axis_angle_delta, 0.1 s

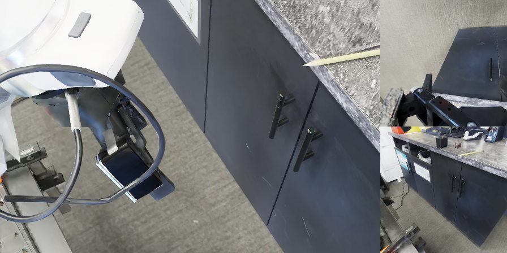R 456 -31 165, 30 -31 -90, 14 95 -28, 84. Camera 374 -264 691, 22 42 -88, 88 -47 0

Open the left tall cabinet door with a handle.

position: 7.1 3.1 -6.5; rotation: 0.05 -0.39 0.92 2.5
